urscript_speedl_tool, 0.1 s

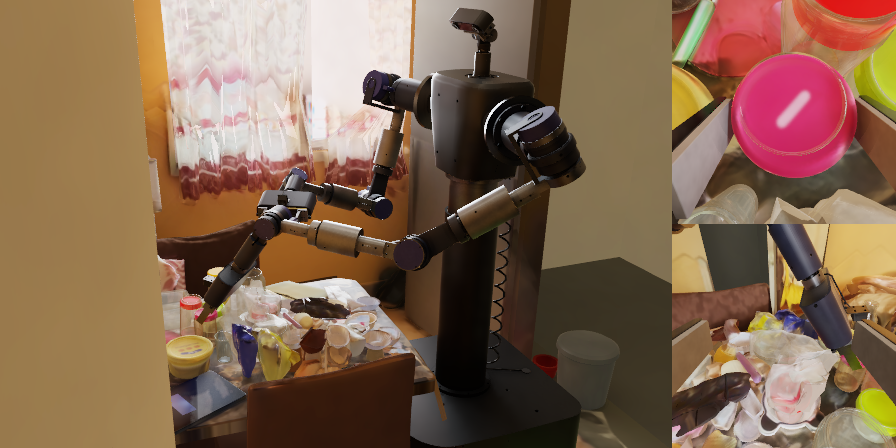R -160 660 1775, -14 20 -97, -99 0 14, 81. L -331 833 1609, -53 83 18, 31 -1 95, 59. Camera 932, 0 34 94, 100 0 0

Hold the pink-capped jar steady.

speedl(in_tool([0.000, 0.000, 0.000, 0.00, 0.00, 0.00]), a=5) # right
rq_move(29) # right
speedl(in_tool([0.000, 0.000, 0.000, 0.00, 0.00, 0.00]), a=5) # left
rq_move(103) # left
